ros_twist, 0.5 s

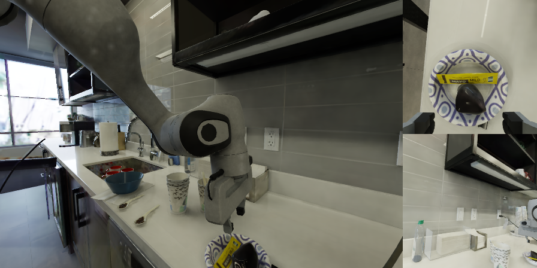R 496 -219 126, 1 -13 -99, 99 16 -1, 64. Camera 170 -403 360, 74 66 -9, 67 -75 0

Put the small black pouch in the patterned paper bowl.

twist: {linear: {x: -0.010, y: 0.003, z: 0.034}, angular: {x: 0.15, y: 0.03, z: 0.01}}
gripper: {position: 0.065}
